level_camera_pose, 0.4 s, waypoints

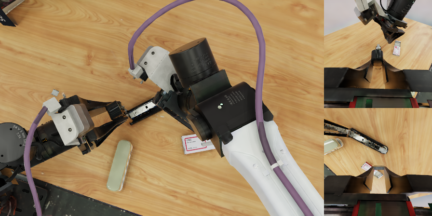R 56 669 120, -25 93 28, 57 -9 82, 32. L -83 638 101, 88 15 46, 46 0 -89, 28. Camera 759, 0 99 17, 100 0 0
R514667280475593528557491582032 L479659275588515546546500411028

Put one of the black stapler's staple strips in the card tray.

R523671274467593516519490598021 L479659275588515546546500411016
